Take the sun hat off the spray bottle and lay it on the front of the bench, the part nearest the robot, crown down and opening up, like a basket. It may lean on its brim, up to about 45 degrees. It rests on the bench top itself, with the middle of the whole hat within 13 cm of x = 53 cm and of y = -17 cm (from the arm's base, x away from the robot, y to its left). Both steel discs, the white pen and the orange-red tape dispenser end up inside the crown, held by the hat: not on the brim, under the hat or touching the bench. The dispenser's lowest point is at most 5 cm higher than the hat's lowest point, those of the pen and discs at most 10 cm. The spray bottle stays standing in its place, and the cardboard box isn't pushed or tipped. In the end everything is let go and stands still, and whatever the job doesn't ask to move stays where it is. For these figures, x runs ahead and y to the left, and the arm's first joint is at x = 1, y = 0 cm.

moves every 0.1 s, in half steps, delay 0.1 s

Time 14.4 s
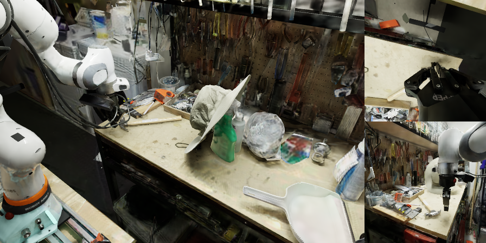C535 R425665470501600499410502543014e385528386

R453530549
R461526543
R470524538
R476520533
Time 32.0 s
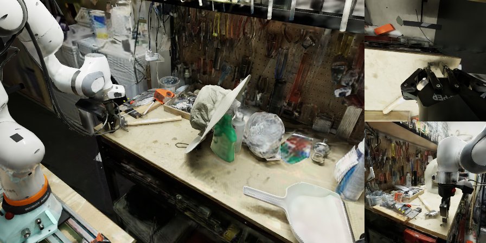C535 R420674472500600499415500553035e388529393

hold
hold
R516482485503500503520
R534464472508500503520
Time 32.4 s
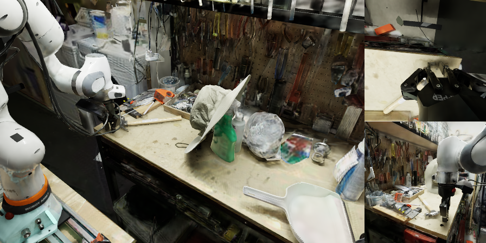C535 R420674472500600499416500554037e388529392

R551454454510498505516
R556448441513498506507
R555450427514496507500
R550452420514496509500
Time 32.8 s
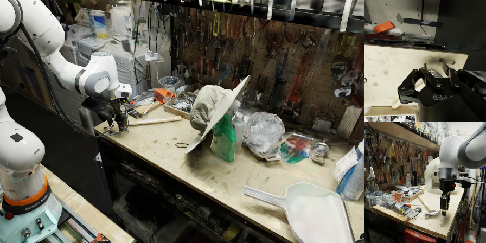C535 R429670469499600504416497554056e387528388

R547454417514496509500
R545456418515496511500
R543456418517494510500
R542456421517494510500
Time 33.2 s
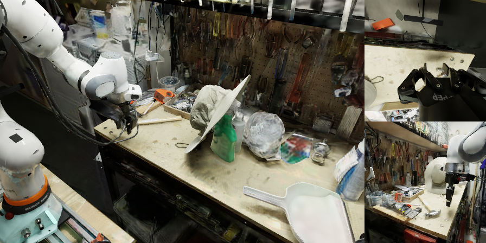C535 R440664459497599510415492553056e385527380

R539456424520494512500
R538456427520494512500
R537458430520494513500
R537458430522494513500
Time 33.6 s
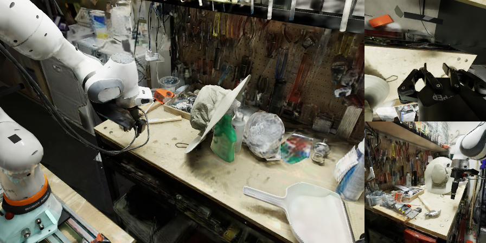C535 R450660448494598518415486551056e383527372

R538456433522494513500
R542452438524494512500
R544450442524494512500
R545450446526492511500
